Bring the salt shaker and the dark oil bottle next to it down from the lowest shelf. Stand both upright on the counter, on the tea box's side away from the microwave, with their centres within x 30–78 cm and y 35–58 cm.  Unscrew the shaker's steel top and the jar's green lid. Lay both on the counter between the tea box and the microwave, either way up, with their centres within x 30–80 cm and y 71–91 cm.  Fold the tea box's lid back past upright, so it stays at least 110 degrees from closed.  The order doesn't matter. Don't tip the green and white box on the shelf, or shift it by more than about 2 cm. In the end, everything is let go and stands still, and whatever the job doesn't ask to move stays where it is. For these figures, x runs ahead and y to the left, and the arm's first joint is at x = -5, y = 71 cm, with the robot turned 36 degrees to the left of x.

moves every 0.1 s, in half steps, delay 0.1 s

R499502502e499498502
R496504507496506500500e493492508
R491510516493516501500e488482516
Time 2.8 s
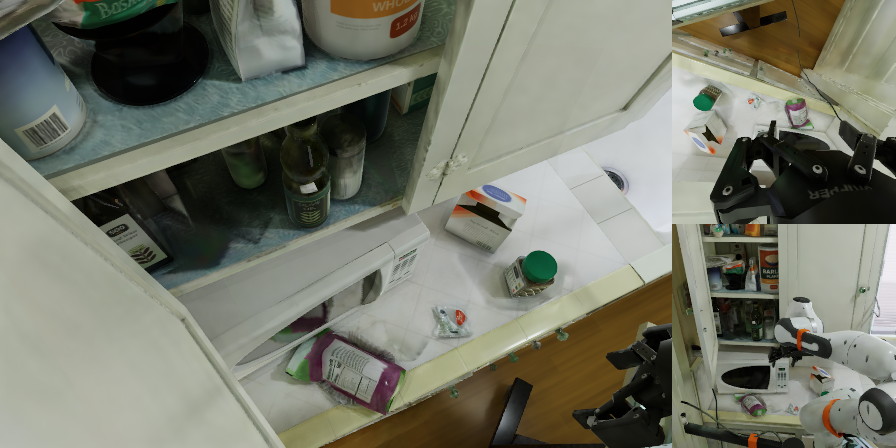C564 R570644266476597501431484430088e689585204

R486518529487526499500e480470528
R479526541482538499500e468458540
R475536552479546497500e458448554
R473546563477556496500e447440564
R472556574474564492500e436434576
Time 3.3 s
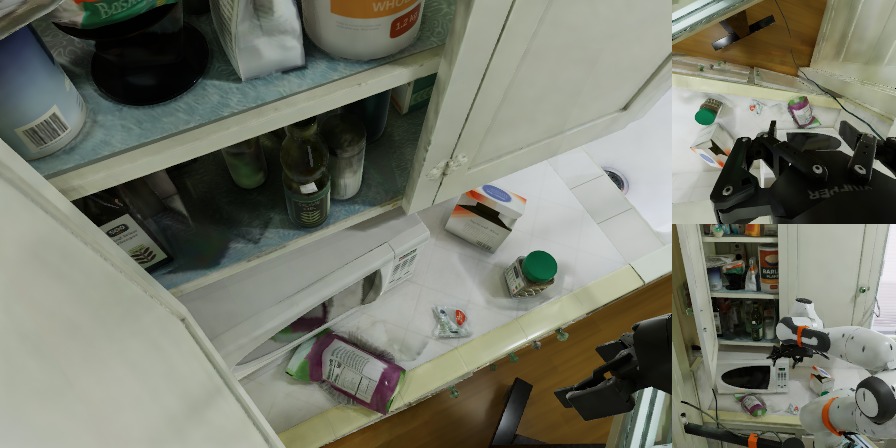C564 R568648271476597496419477446088e685580208

R473568581474570490500e426432587
R475578589472576484500e416432595
R481588599473582482500e403434602
R488598606475588479500e393438603
R500608613477592476500e386446603
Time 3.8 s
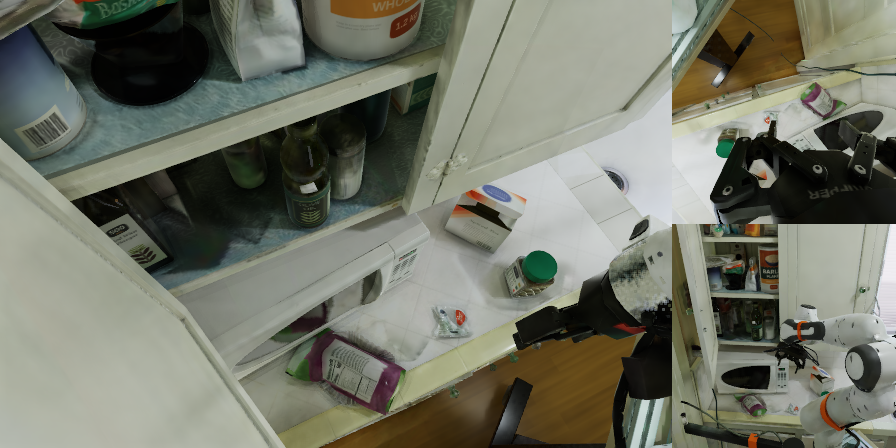C564 R566662285477597490403476492088e674570221

R512616617481596473500e380454602
R524622619485598471500e376464602
R538624620490598469500e372474596
R552624619494596467500e373484591
R565620617498592467500e374492585
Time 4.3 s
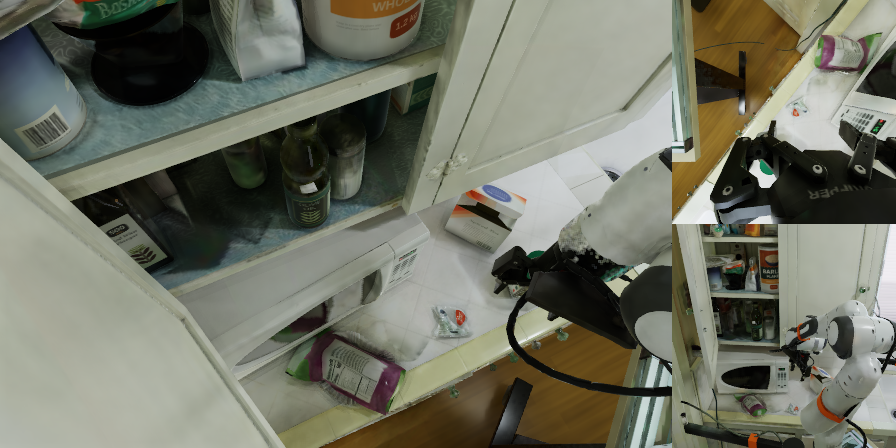C564 R572684304485598489414493551088e655563236

R576612614503590467500e377502580
R583604609507584467500e382508571
R586592604511578469500e388514563
R585578594512570470500e398518555
R584566587514564471500e411520548
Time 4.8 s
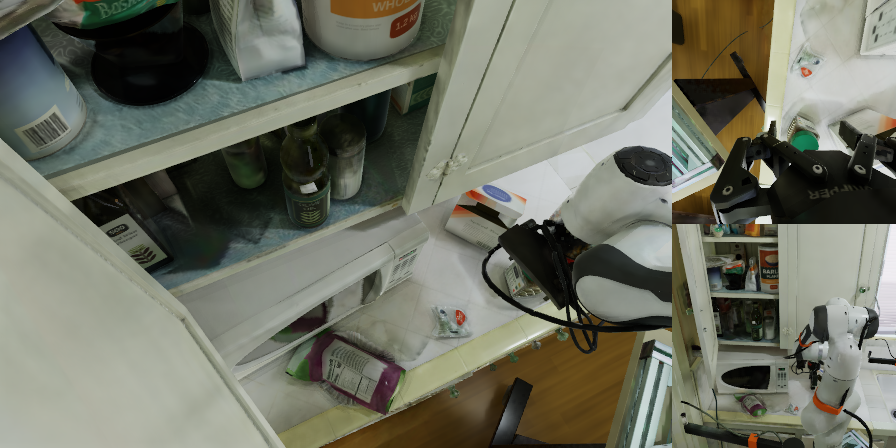C564 R587704322498600494453504588088e636563249

R580552578514554476500e422520541
R568538566515546478500e436520533
R552526555513534485500e449516522
R530514540511524488500e463512513
R515504527507514492500e477508508
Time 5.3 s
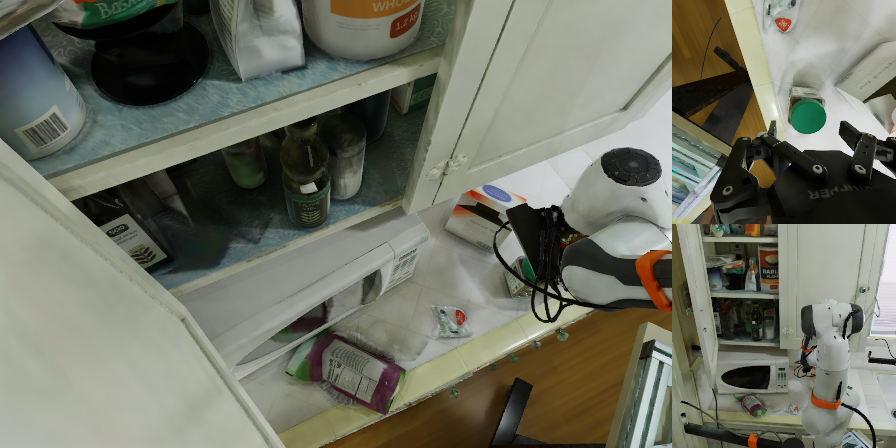C564 R601714333510599499482502598088e624566255

R504498518506508494500
R498494515504504498500
R498492512
R499492511
R500494509
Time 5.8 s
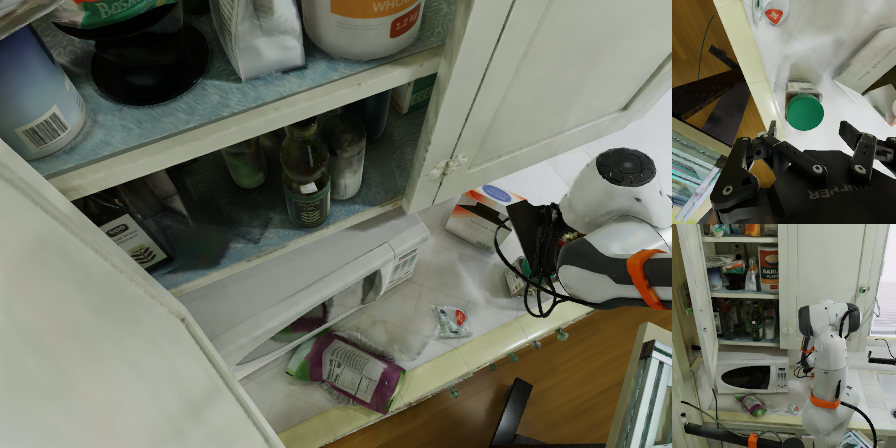C564 R602715334512599501486501599088e622567256

R498494508
R498496503
hold
hold
hold
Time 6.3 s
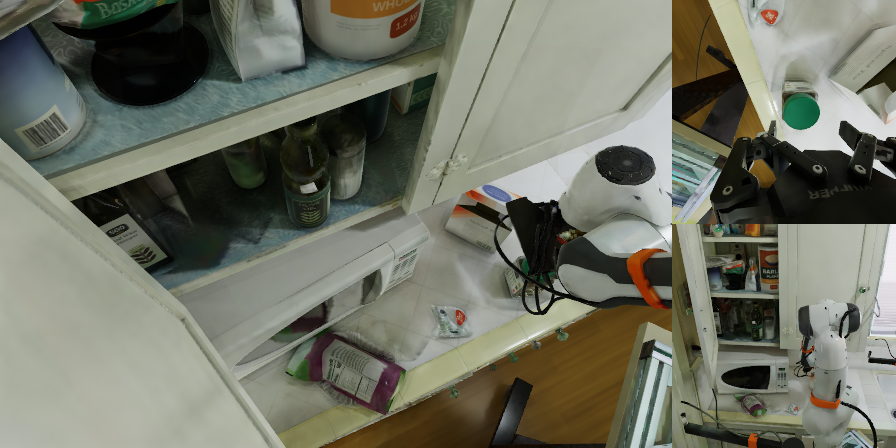C564 R602714336513599502487500599088e622567256

hold
R504520500500510500500
R509540500500522500500
R511560501500528500494
R511574504500530500494
R509562505501522498495
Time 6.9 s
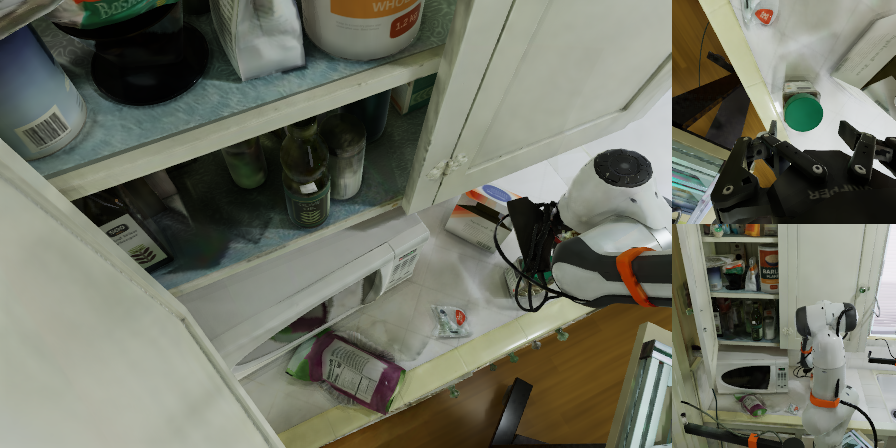C564 R603717335512599501494500600087e619568257

R509558508501514498500
R507550508500508500500
R502536508499506502500
R502524508
R501514507
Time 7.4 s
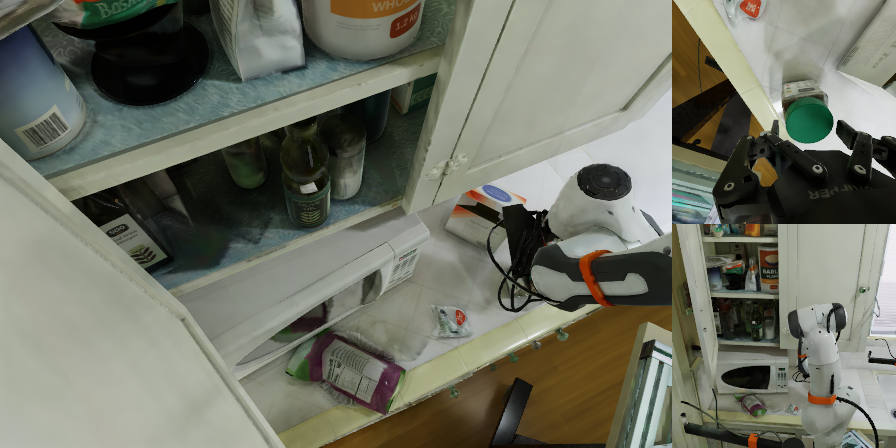C564 R604726335515599500504500600082e609573262

R497508505
R498506503499498506500
R497506501499498506460
R499504502500498504460
R502504501501498503460
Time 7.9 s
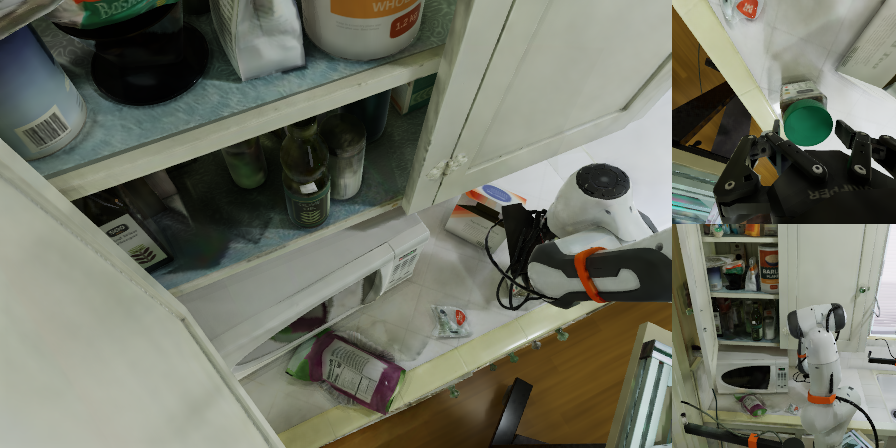C564 R604728336514599499505500600080e608574263

R500502500499498502460
R501502498500498500460
R501502498500500500460
R502502497500500500460
R502502497
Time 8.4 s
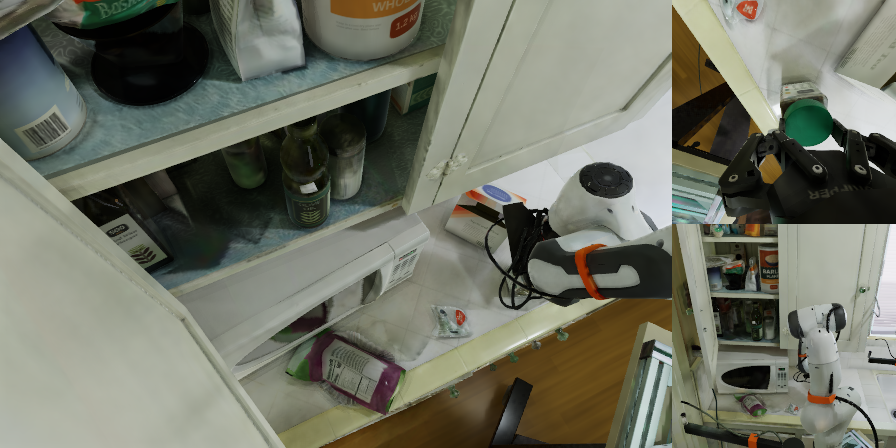C564 R604728336513599500504500600067e608574263

R502502497
R502502497
R502502497
R502504497500496500490
R502508497500492500490
R502508497500486500490
R502508497500480500490
R502508497500468500490
R502508497501458498490
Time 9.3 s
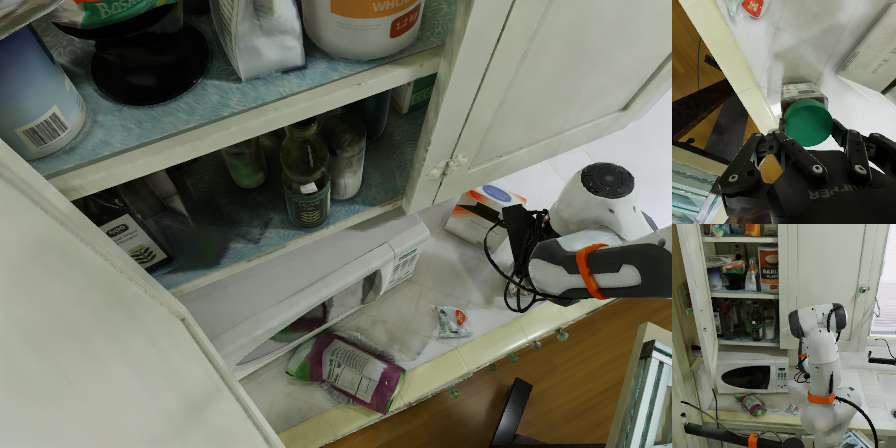C564 R604728337512599500497500600067e609574264

R502508497501450498490
R502508497502446497490
R504508498502442497490
R503506495500442496490
R504506493500440496490
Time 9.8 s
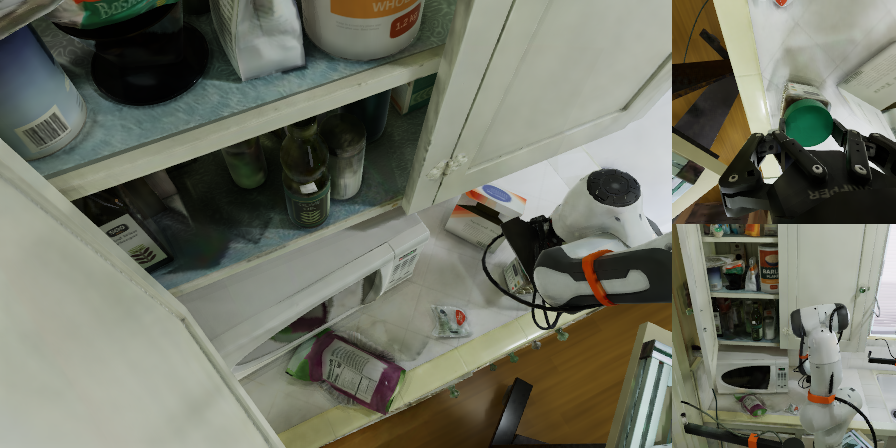C564 R604728337511599505467499594067e611573264

R504506493500440496490
R502506492499440497490
R502506492499440497490
R502506492499440497490
R502506492499440497490
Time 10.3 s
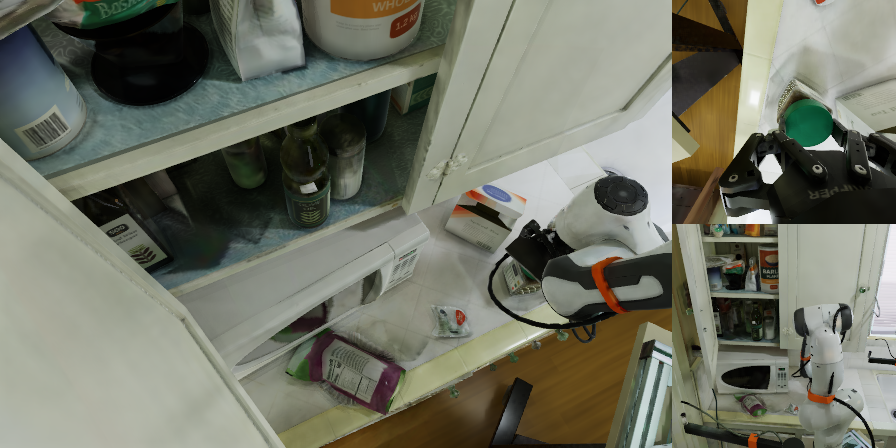C564 R604728338509599508436499577067e614572265

R502506492499440497490
R502506492501440498490
R502506492502440497490
R502506492502442497490
R502508492500442496490
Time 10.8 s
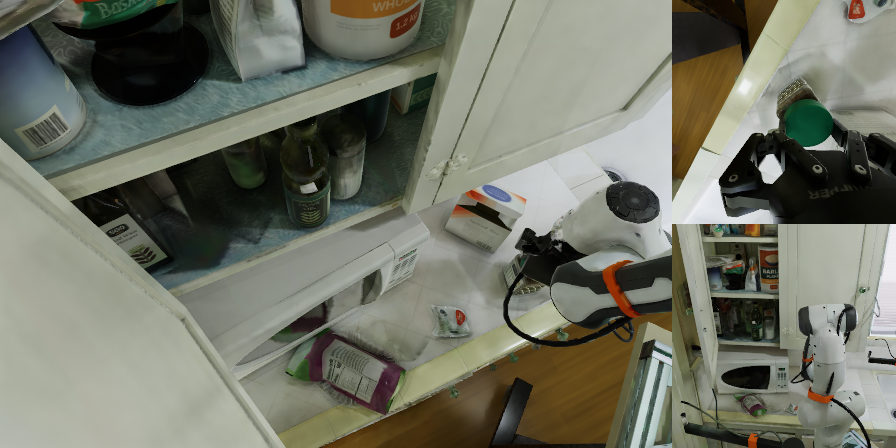C564 R604728338505599511414499552067e617572266

R502508492499440497490
R502508492499440497490
R502508492499442497490
R500506491499446497490
R500504491499450497490
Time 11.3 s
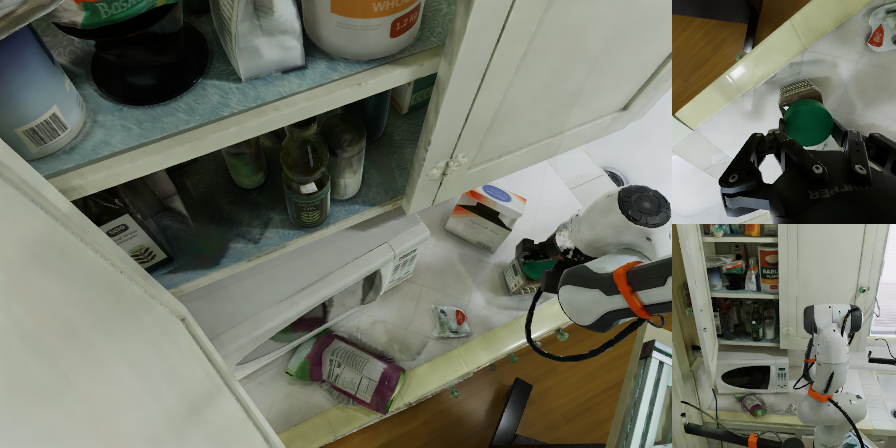C564 R604728338501599513401499515067e621571268

R502502492499460497490
R502502492499470497490
R502496492499480497490
R502492492499488497490
R502482492499492497490
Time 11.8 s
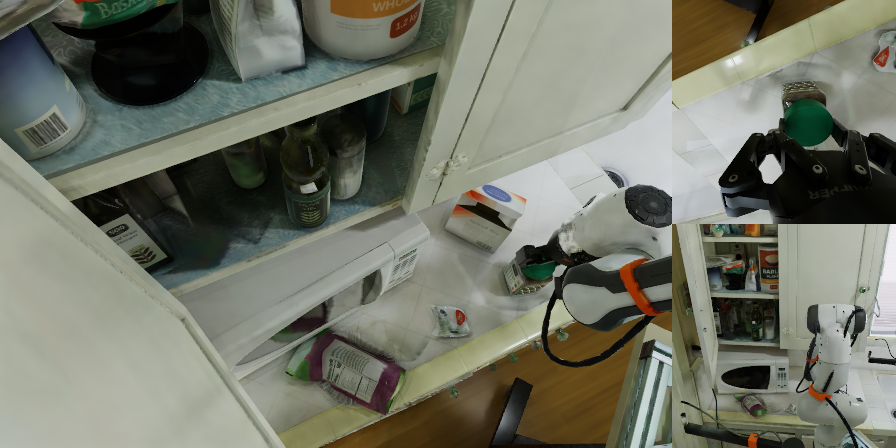C564 R603728338498599513400499496067e624571269

R502472492499494497490
R502472492
R502472492
R503474490
R503478490
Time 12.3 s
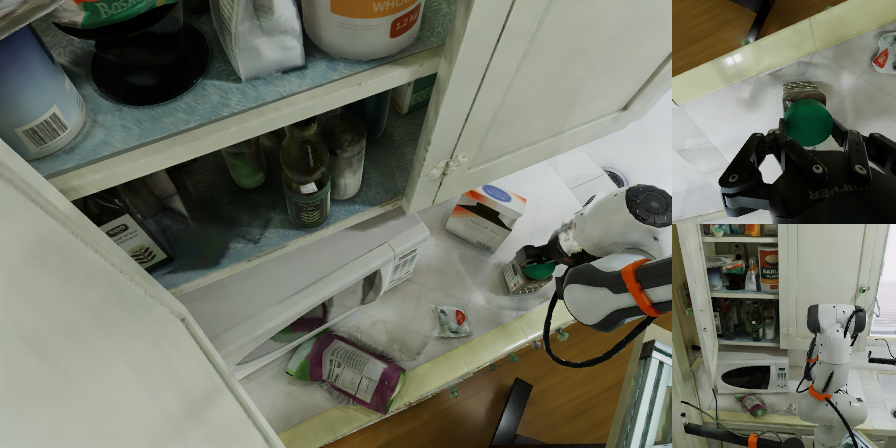C564 R603727338498599514400499494067e625571269

R505480491
R505486491
R504494493
R503502495
R501506498
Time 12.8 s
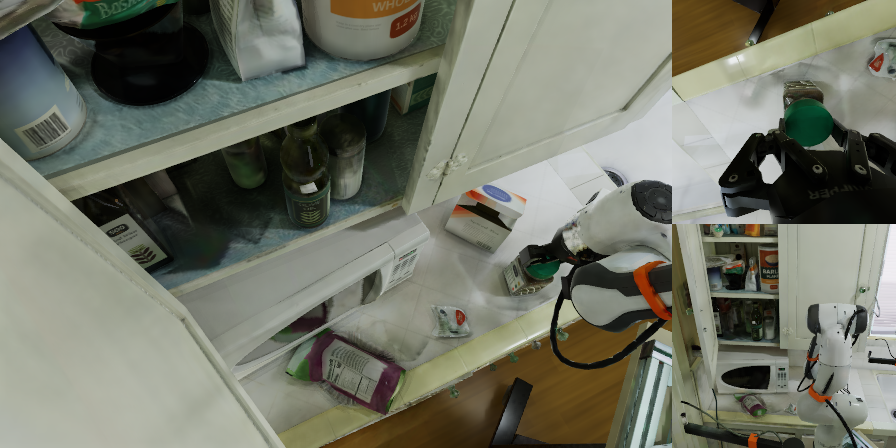C564 R604724337499599513400500491067e626569265

R498508499
R497506501
R496506502
R496506502
R496506502
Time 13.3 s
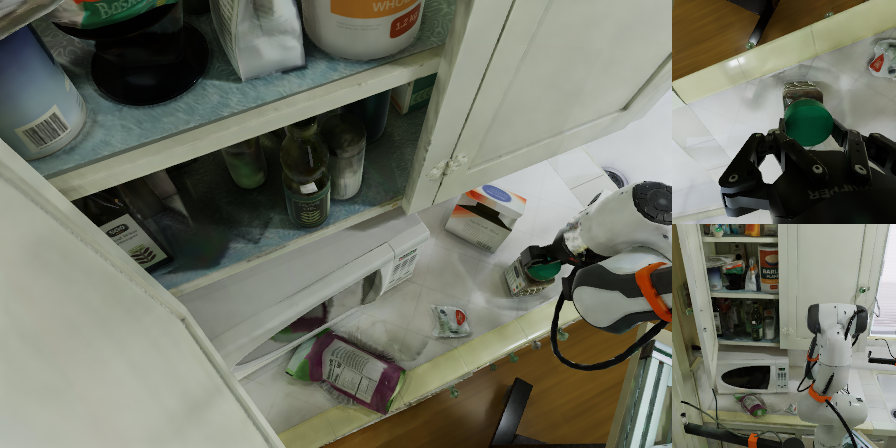C564 R604724337499599513400500493067e626569265

R496506502
R496506502
R498504503
R497504505
R499502506
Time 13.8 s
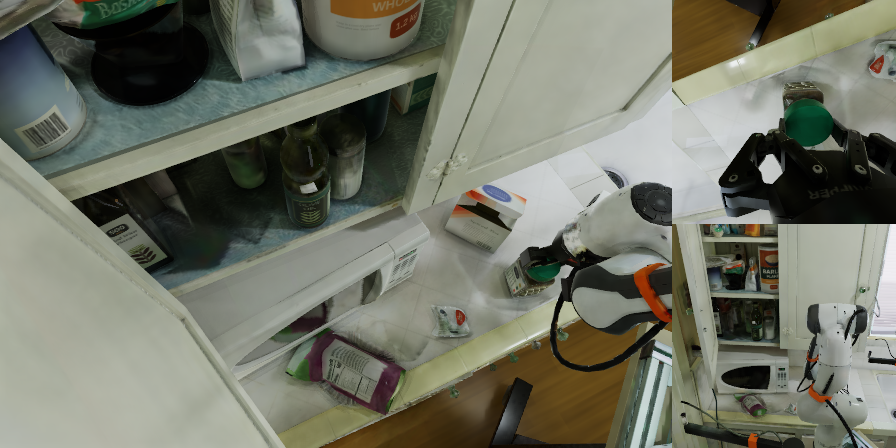C564 R604724336499599513400500493067e626569265

R498500508
R498500508
R499500506
R498500503
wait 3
R500476500
R499456497
R483444481500494500490
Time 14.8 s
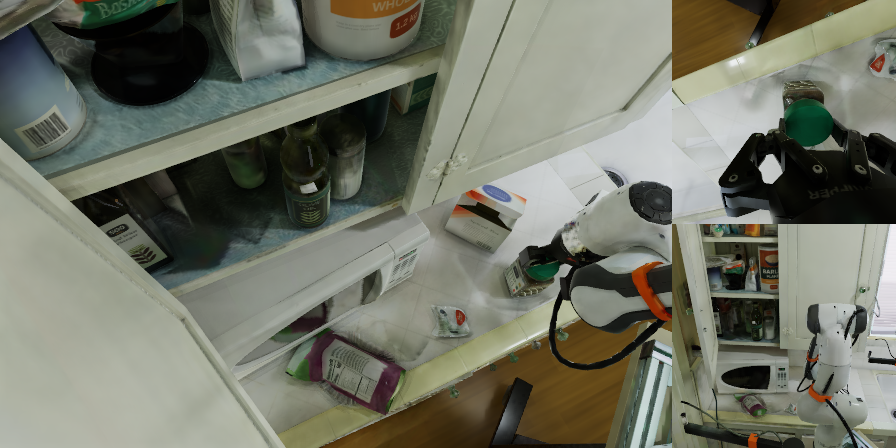C564 R604724337499599513400500493067e626569265

R470438460500490500490
R443452454498482499490
R429472451498478499490
R421498460498476499490
R421518474497476498490
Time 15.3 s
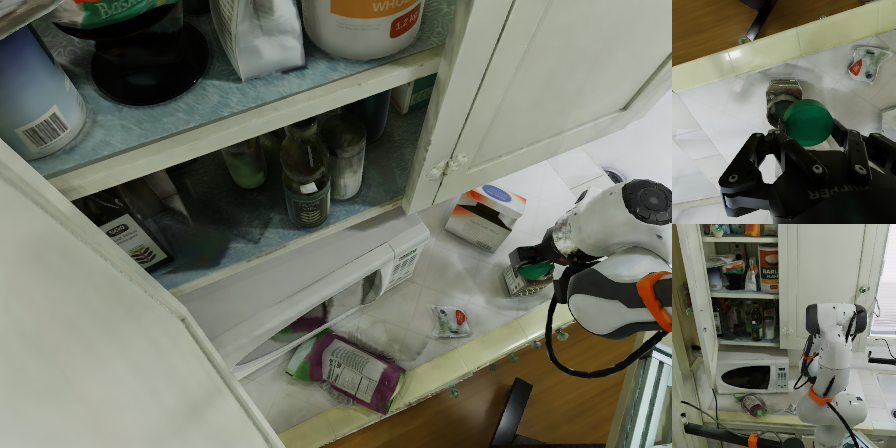C564 R596718335498599514401500485067e627567260

R425536494497480498490
R427548516497482498490
R428562533498484499490
R430570543498486499490
R432574547498486499490
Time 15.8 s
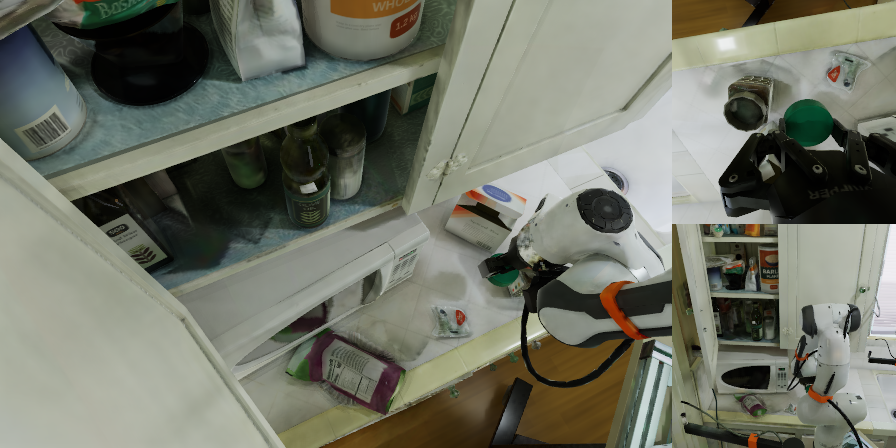C564 R580723334496599513404499473067e620571265

R436578549498488499490
R436578551500490500490
R447580546500490500490
R458578538501492498490
R472562525501494498490
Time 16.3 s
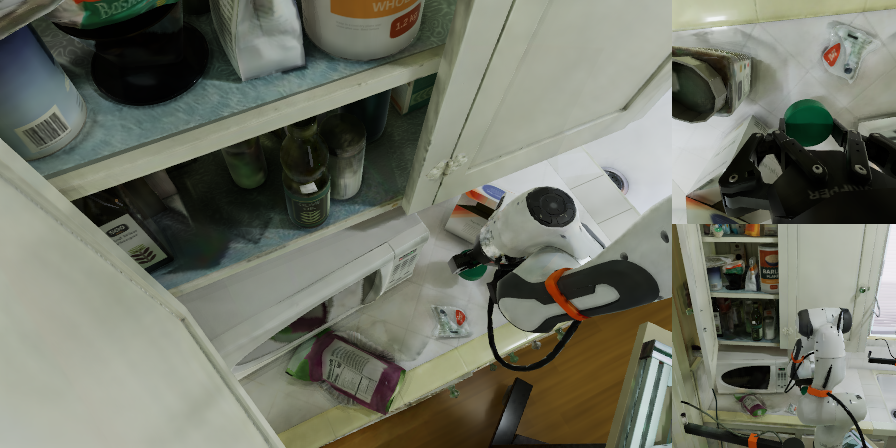C564 R569736341495599512405499468067e610581277

R483556518
R490546513
R496540511
R500534509
R501528507
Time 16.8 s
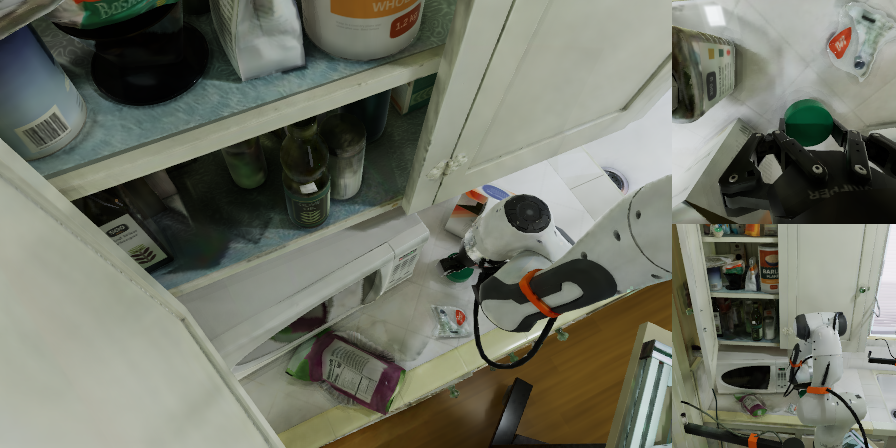C564 R566746343495599512406500466067e605589284

R502524505
R500520504
R500516504
R500516504
R500516504
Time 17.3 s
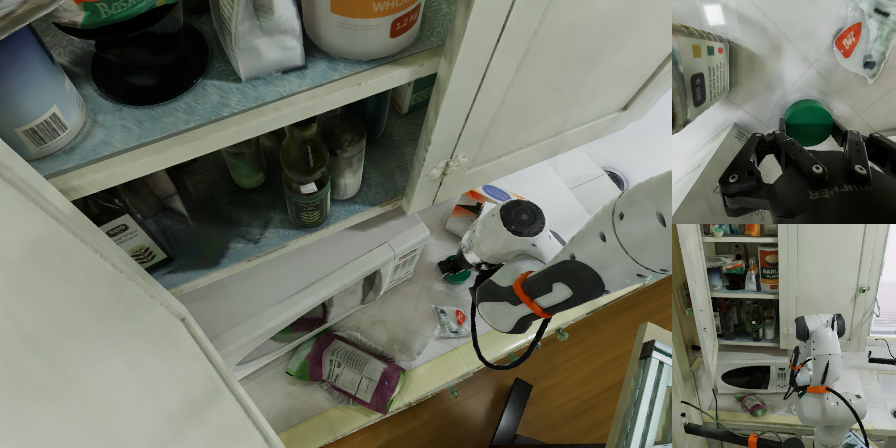C564 R566750343495599512406500466067e603592286

R501512503
R502508504
R502502504
R502500504
hold
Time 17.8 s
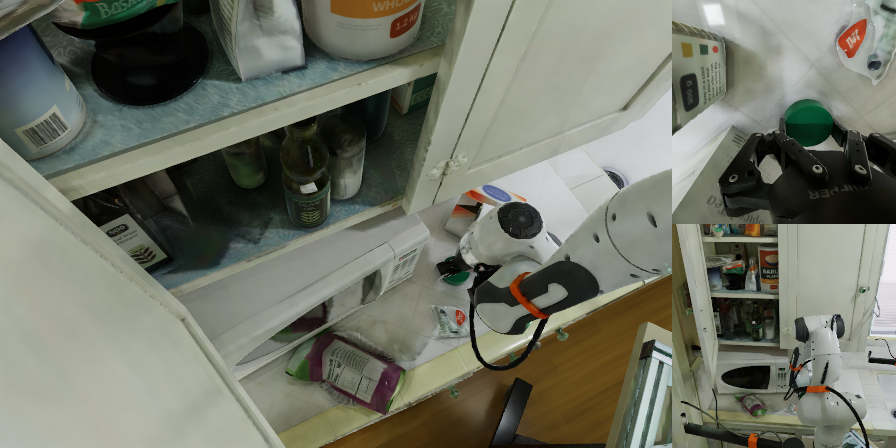C564 R566752343496599512406500466067e602594287

hold
hold
hold
hold
hold
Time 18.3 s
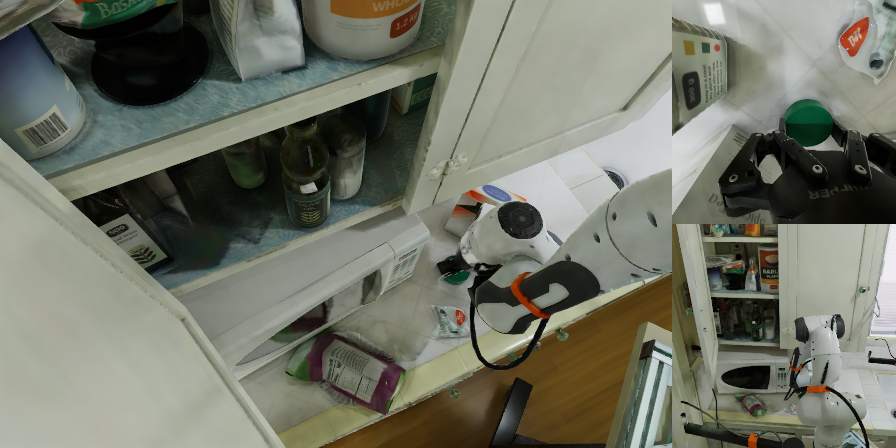C564 R566752344496599512406500466067e602594287

hold
R500500500500500500514
R500500500500500500513
R500500500500500500513
R500500500500500500507
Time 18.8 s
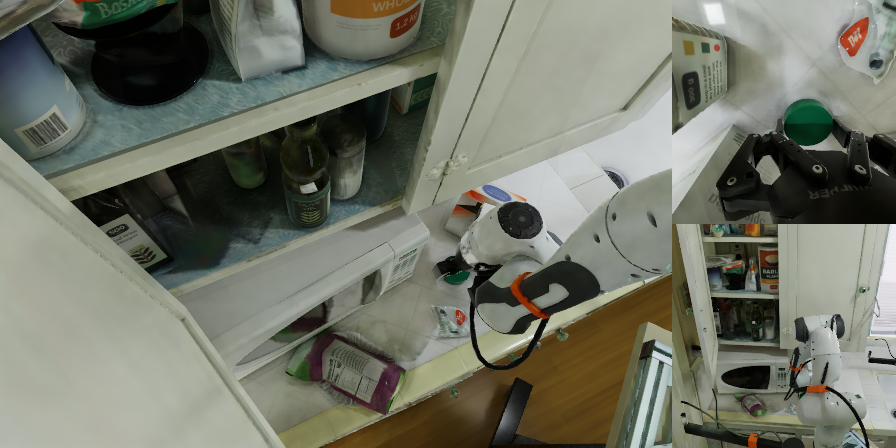C564 R566752344496599512406500466076e602594287

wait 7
R501478494
R503458490
R497432477503500502500
R494408467505500503500
R473392439515498506500
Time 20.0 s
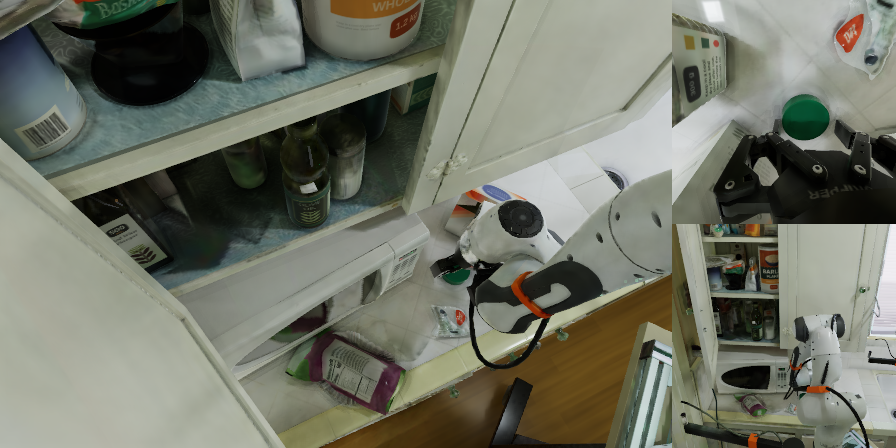C564 R565749344495599514406500466080e602592284

R454384419525498509500
R448392409526498510500
R449404404525500509500
R456412415520500509500
R466416430520502509500
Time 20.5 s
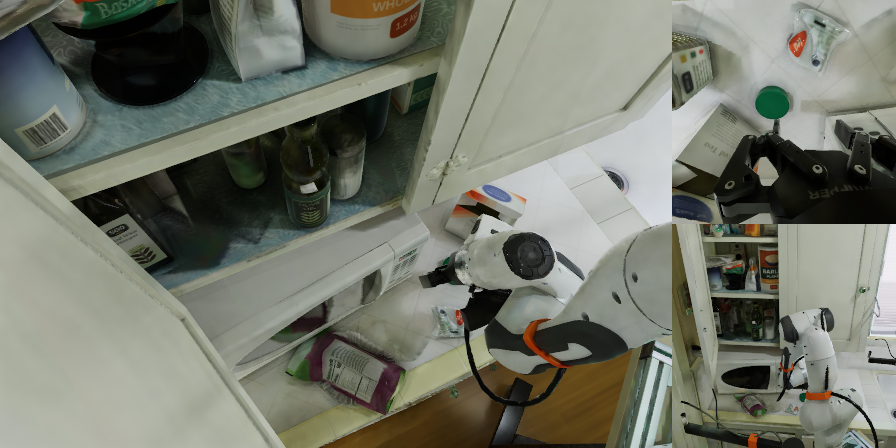C564 R555734336490596528407501464080e597583268

R472416440517502510500
R471416445516504509500
R475414447514504508500
R476414449511504509500
R479414456508502507500
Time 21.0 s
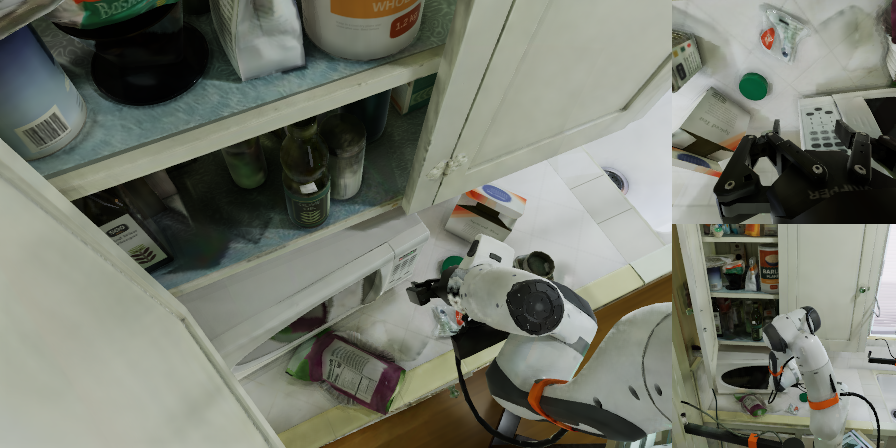C564 R545719327485590542407502463080e593577245

R483416461506502506500
R485418469504504505500
R485420471502504504500
R475412475506502506500
R468400480510502506500
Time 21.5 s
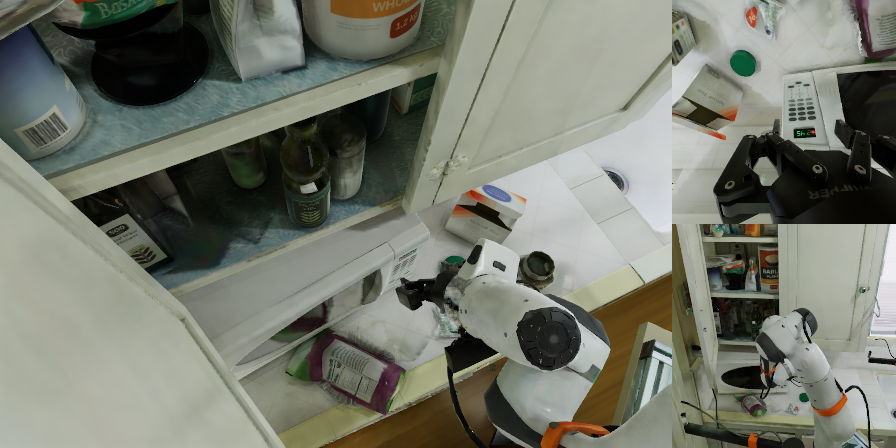C564 R535698323480583552407500463080e599573225

R461392487515502506500
R457386494519504506500
R451380502522504506500
R448376507525504505500
R446374511527504506500
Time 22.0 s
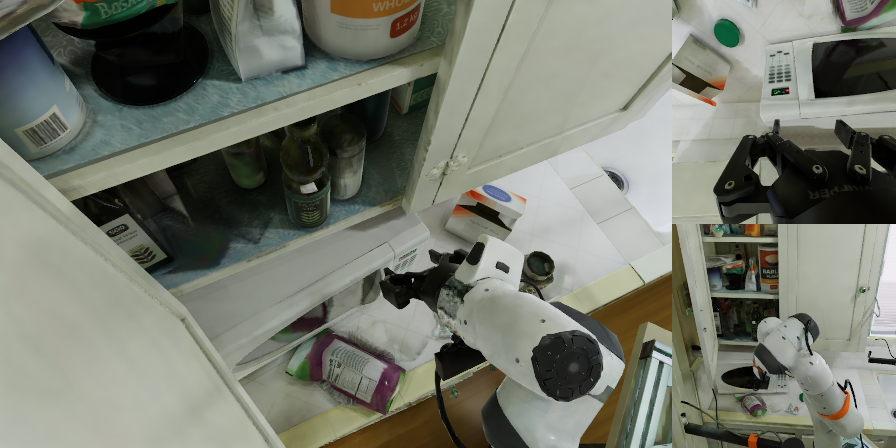C564 R525676321473575560408498461080e606573211

R447374512527506506500
R447376512527506506500
R449376513527506506500
R446378513527506506500
R446378513525504505500
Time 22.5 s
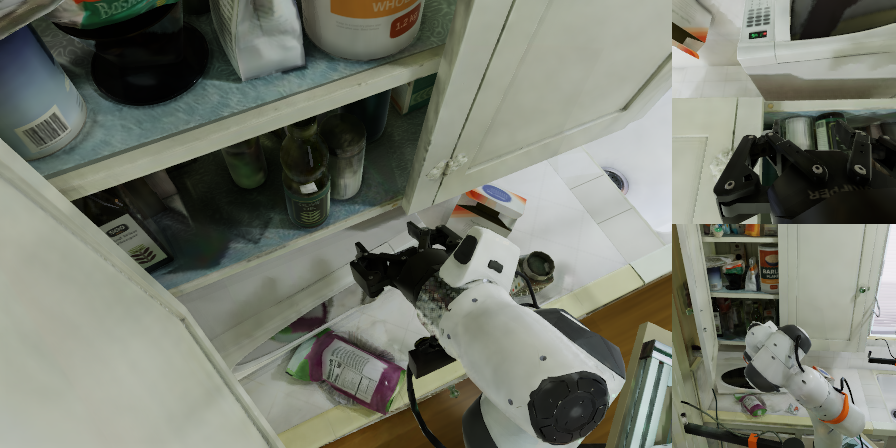C564 R512651322467561573408498461080e606579197

R454394513523504504500
R459408516519504504500
R464420519517506503500
R467426522515506502500
R470434524513506501500
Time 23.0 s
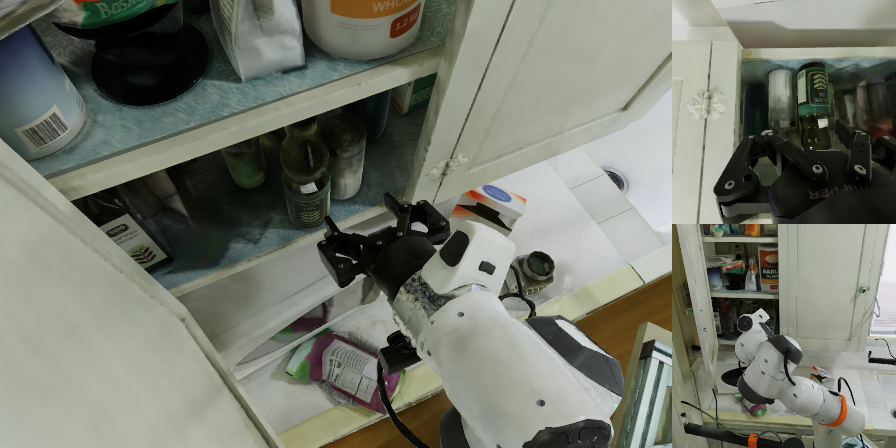C564 R502631321463548580409498459080e604584190

R472442525512506500500
R483468522508506498500
R493490521503506495500
R502508522498506495500
R504516521497506494500
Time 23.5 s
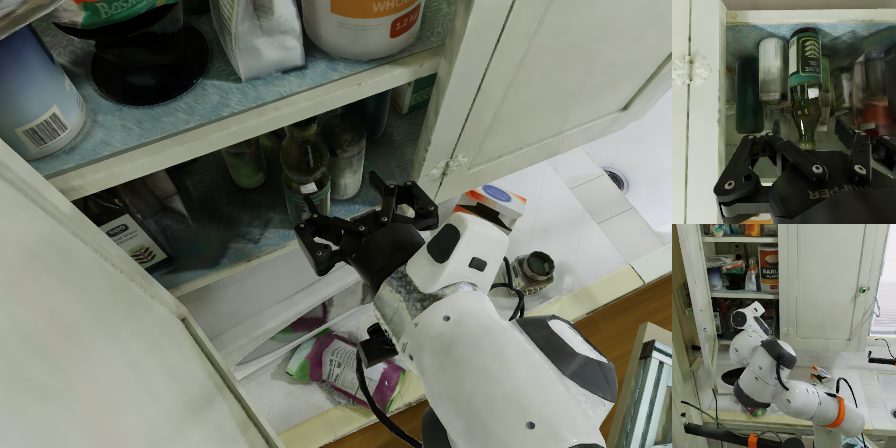C564 R496618322462539584408498460080e600588188

R506518522497504494500
R505518519497504494500
R502518517498502495500
R499514511
R497508505
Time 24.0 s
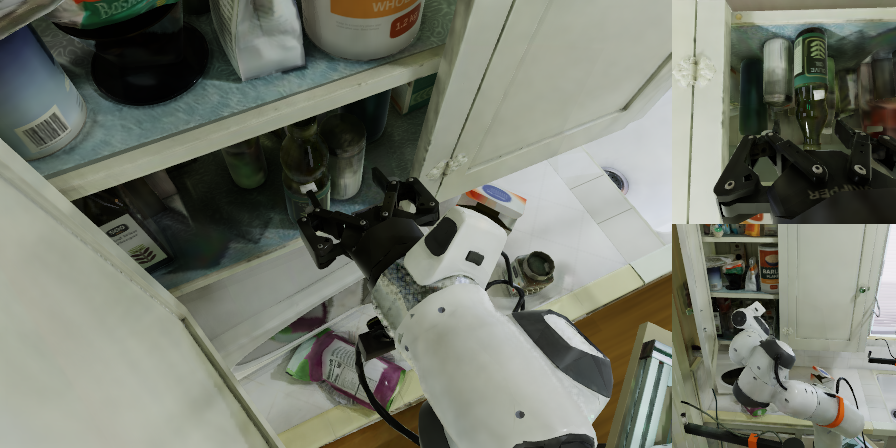C564 R498619324465540585407499462080e599589189

R498504499
hold
hold
hold
hold
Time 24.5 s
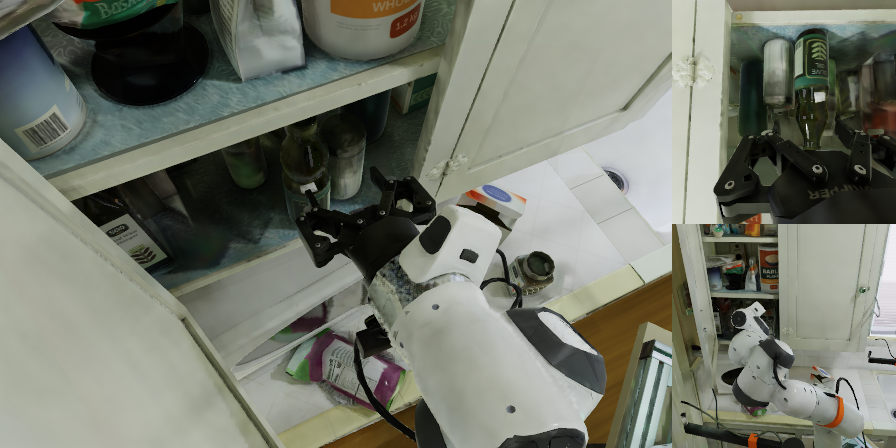C564 R497620325465540585407500462080e598589189

hold
R487504511499502502500
R474506522499504502500
R457510540499508502500
R447510553501510503500
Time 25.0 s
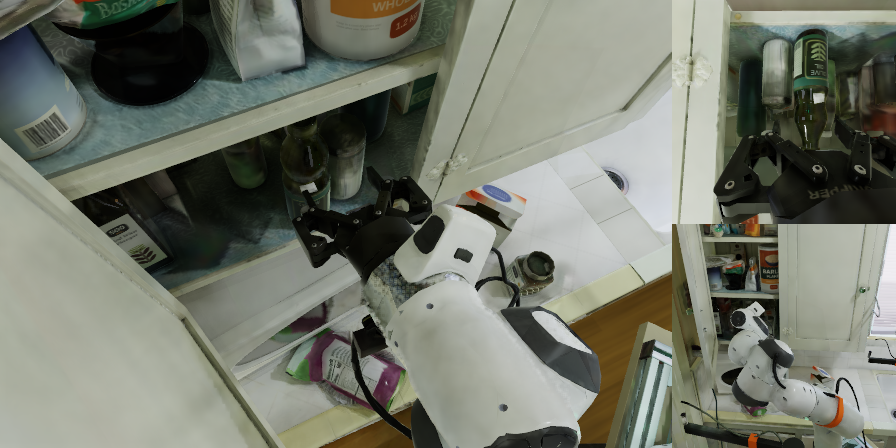C564 R496621326466541585407502462080e597589190

R455506548502510505500
R460504546502510505500
R468504540502510505500
R471504534502508505500
R478504527502506505500
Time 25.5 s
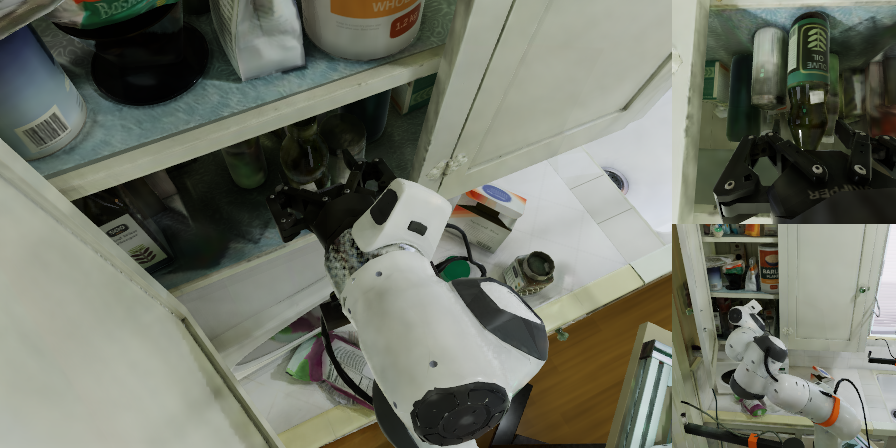C564 R489622333469541586406502465080e589592197

R483506525502506505500
R487506523502506505500
R489508524502506505500
R491508525502506505500
R493508521502506505500
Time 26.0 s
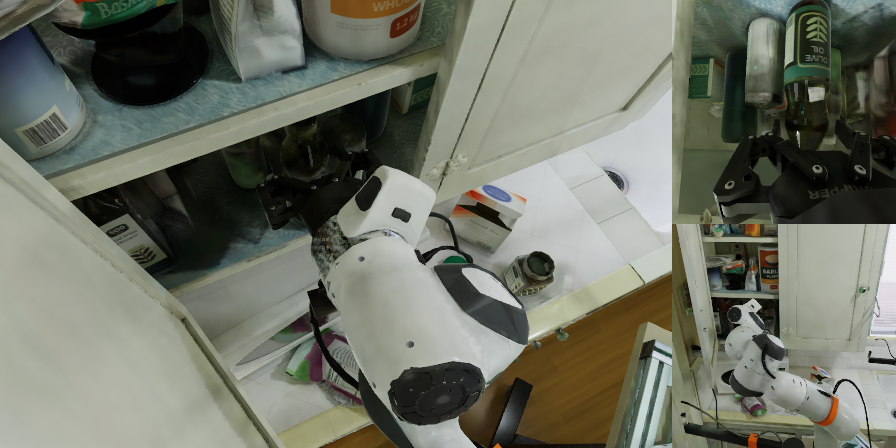C564 R486622337469540586406502466080e585593200

R493508521502504505500
R491508520502504505500
R491506516502504505500
R493506512502504505500
R495504509502504505500
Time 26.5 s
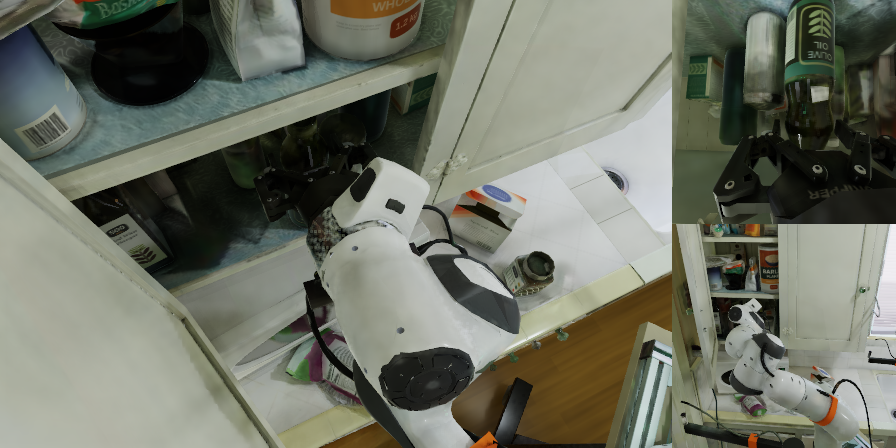C564 R485623339470540587406502466080e584593202

R496506507500504504500
R497506505500504504500
R499508506500504504500
R499506506
R500504504
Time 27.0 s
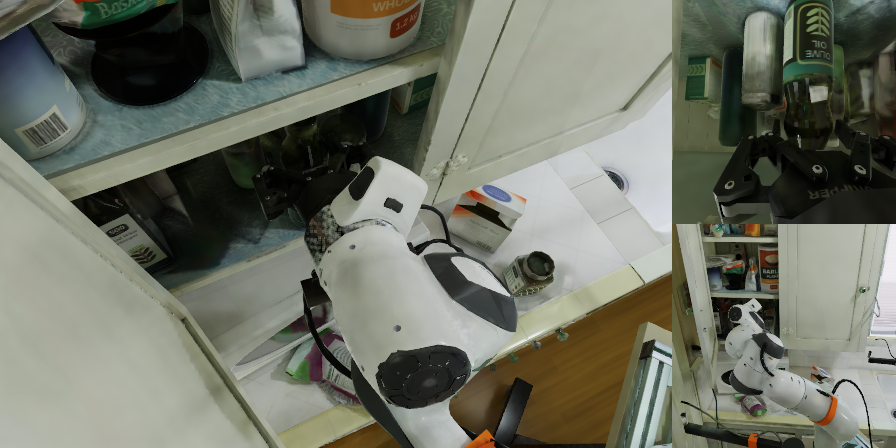C564 R485623340470540587406501467080e583594202

hold
hold
hold
hold
hold
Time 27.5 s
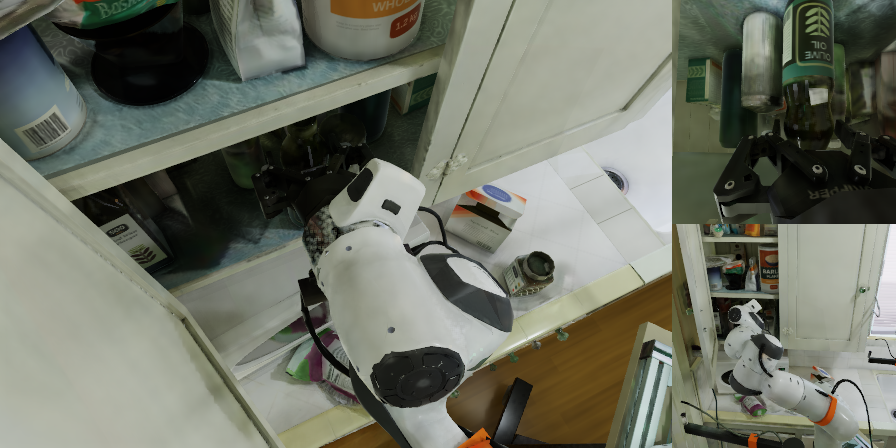C564 R485623340471539587405500468080e582595202

hold
R502500501500500500460
R502498501500500500460
R502498501500500500460
R500500500500500500460
R500500500500498500460
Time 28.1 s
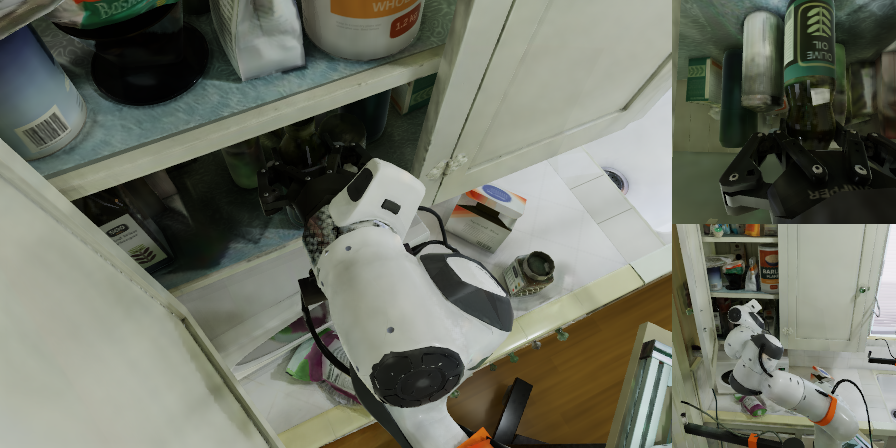C564 R485623340471539587405500468064e582595202

R500500500500498500460
R500500500500498500460
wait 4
R503484495
R505468491
R523464467
R539460444
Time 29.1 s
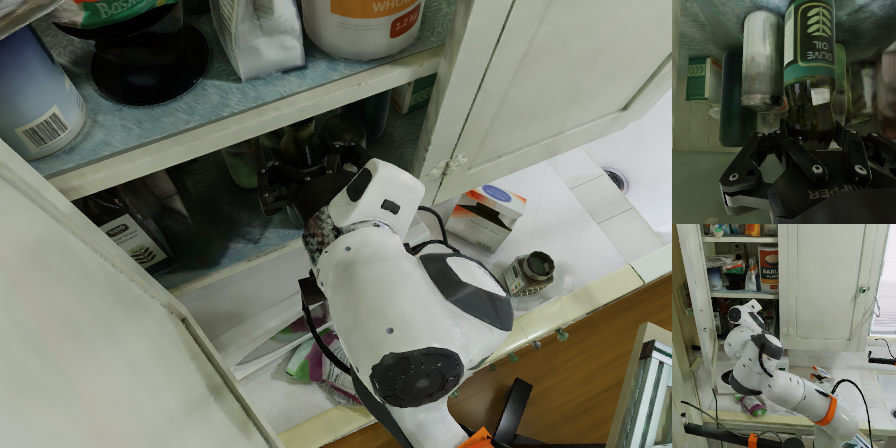C564 R485623340471539587405501468064e583594201

R551464423
R568476417496504502490
R579488421496510502490
R588490430499514502490
R599492450501520503490
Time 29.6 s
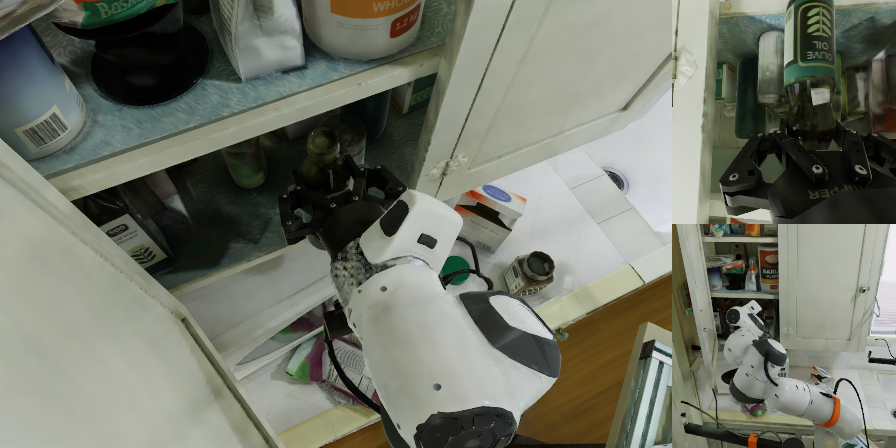C564 R493621329472541587405501469064e592593192

R606490468505526503490
R609486479509532505490
R609486490510534506490
R609484495512536507490
R609482498512536507490
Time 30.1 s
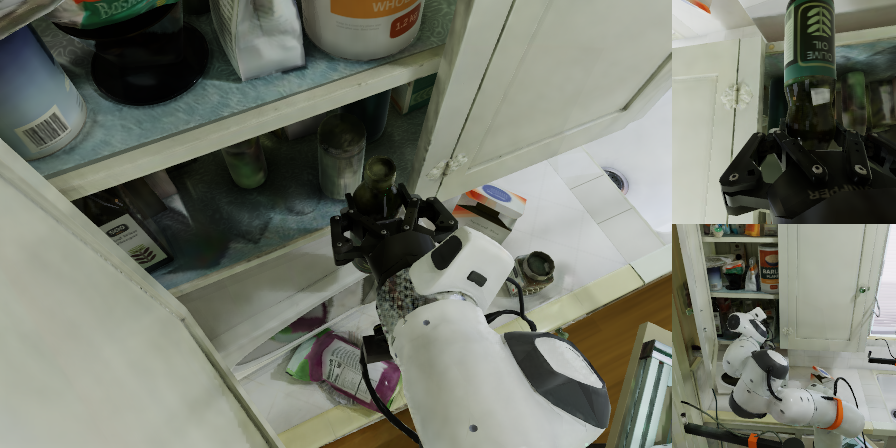C564 R510628325486544589401502483064e598596182

R608482499512538507490
R607482501512538507490
R606482500512536507490
R603484501512534507490
R602486503512534507490
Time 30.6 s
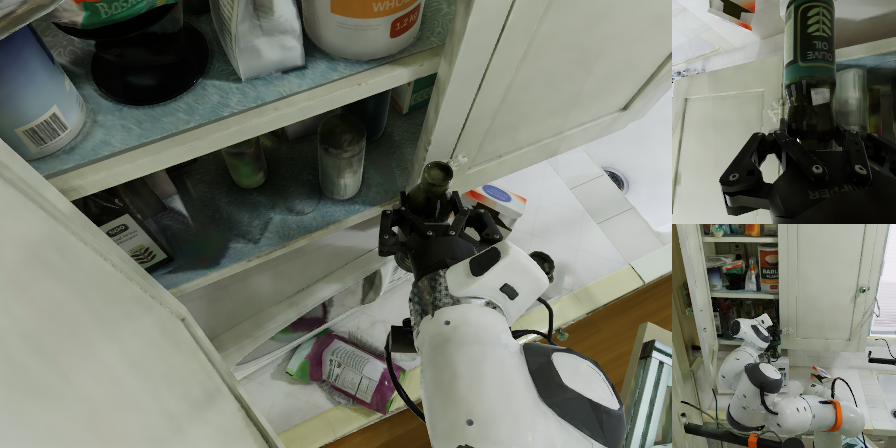C564 R529633327506543590400504504064e598603177

R602488503509534508490
R601490504509534508490
R599494508509532508490
R596494509511532509490
R594498512512532507490
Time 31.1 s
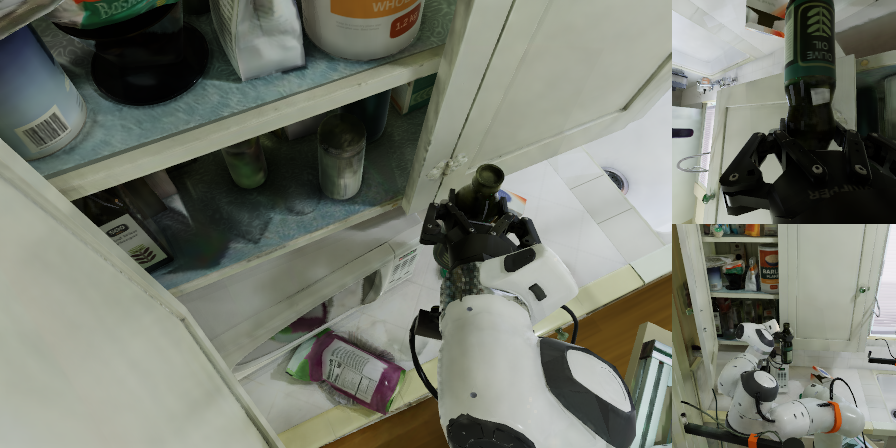C564 R547639330523543587403504524064e597608174

R594502516512532507490
R592502520513532505490
R592504524511530504490
R591504526511530504490
R588504527510530506490
